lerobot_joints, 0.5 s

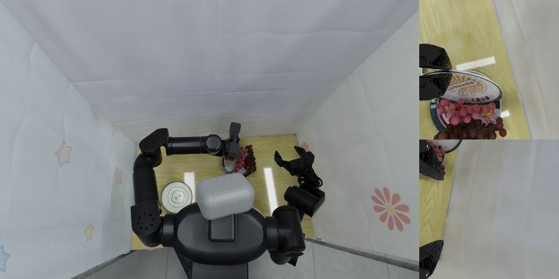R joints 18 -7 -28 -154 19 70 60, 380 -340 244, 80 21 -57, 26 -97 1, 92. L joints -74 17 -91 -102 151 13 90, 358 -48 162, 14 5 -99, -17 -98 -7, 4. Camera 57 45 1373, 30 0 -95, 3 -100 1
{"right_j1.pos": 17.8, "right_j2.pos": -6.5, "right_j3.pos": -27.8, "right_j4.pos": -153.6, "right_j5.pos": 18.7, "right_j6.pos": 69.8, "right_j7.pos": 60.0, "right_grip.pos": 100, "left_j1.pos": -74.2, "left_j2.pos": 17.4, "left_j3.pos": -90.7, "left_j4.pos": -101.7, "left_j5.pos": 151.4, "left_j6.pos": 13.3, "left_j7.pos": 89.8, "left_grip.pos": 4}

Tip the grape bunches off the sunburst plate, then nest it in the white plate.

{"right_j1.pos": 17.8, "right_j2.pos": -6.5, "right_j3.pos": -27.8, "right_j4.pos": -153.6, "right_j5.pos": 18.7, "right_j6.pos": 69.8, "right_j7.pos": 60.0, "right_grip.pos": 100, "left_j1.pos": -82.0, "left_j2.pos": 20.2, "left_j3.pos": -98.2, "left_j4.pos": -104.3, "left_j5.pos": 155.9, "left_j6.pos": 11.4, "left_j7.pos": 85.8, "left_grip.pos": 0}
